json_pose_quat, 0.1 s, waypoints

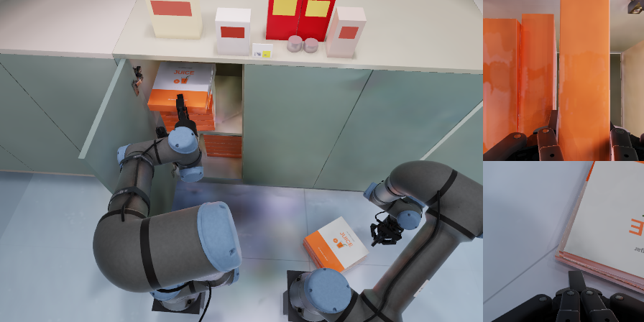R 274 -596 132, -40 31 -86, 60 80 0, 0. L 589 274 692, 96 28 3, -4 1 100, 39. Camera -111 7 1454, 51 3 -86, 7 -100 0
{"right": {"position": [0.274, -0.596, 0.132], "rotation": [0.247, -0.306, -0.915, -0.085], "gripper": 0.000}, "left": {"position": [0.589, 0.274, 0.692], "rotation": [0.438, 0.410, 0.561, 0.570], "gripper": 0.039}}

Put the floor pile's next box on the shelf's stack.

{"right": {"position": [0.274, -0.596, 0.117]}, "left": {"position": [0.589, 0.274, 0.686], "rotation": [0.437, 0.411, 0.561, 0.570], "gripper": 0.006}}
